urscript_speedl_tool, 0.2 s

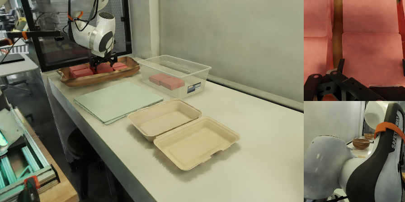R -294 352 1135, -27 85 45, 86 1 50, 88. Camera 409, -2 45 89, 100 5 0

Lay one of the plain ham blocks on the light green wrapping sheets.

speedl(in_tool([0.000, 0.000, 0.000, 0.00, 0.00, 0.00]), a=5)
rq_move(0)
